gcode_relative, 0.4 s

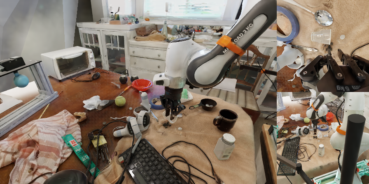R 525 28 70, 0 -1 -100, -91 42 0, 28. Camera 380 533 506, 46 -72 -52, -85 -53 -1

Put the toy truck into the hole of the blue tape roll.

G91 G1 X0.1 Y-0.1 Z-1.0 A0.0 B0.0 C0.0 S27.4
